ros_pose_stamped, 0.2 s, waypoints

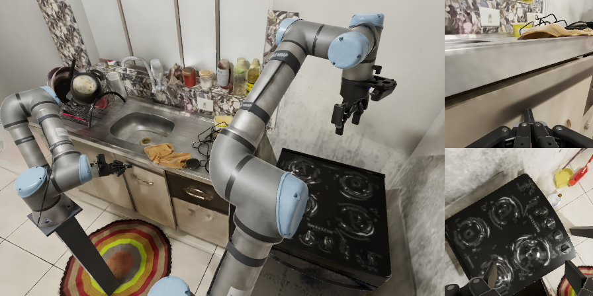R 632 -572 1143, -6 -17 -98, -95 31 0, 87. L 442 440 551, 85 -47 -22, -48 -88 0, 1. Camera -116 -616 1628, 62 43 -66, 57 -82 0
right_pose: {position: {x: 0.6322, y: -0.5718, z: 1.1425}, orientation: {x: 0.583, y: -0.807, z: 0.052, w: 0.072}}
right_gripper: {position: 0.0872}
left_pose: {position: {x: 0.4416, y: 0.4403, z: 0.5510}, orientation: {x: 0.757, y: -0.196, z: 0.603, w: 0.155}}
left_gripper: {position: 0.0006}

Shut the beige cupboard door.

right_pose: {position: {x: 0.6321, y: -0.5718, z: 1.1426}, orientation: {x: 0.583, y: -0.807, z: 0.052, w: 0.072}}
right_gripper: {position: 0.0876}
left_pose: {position: {x: 0.4437, y: 0.4407, z: 0.5503}, orientation: {x: 0.758, y: -0.196, z: 0.603, w: 0.154}}
left_gripper: {position: 0.0000}
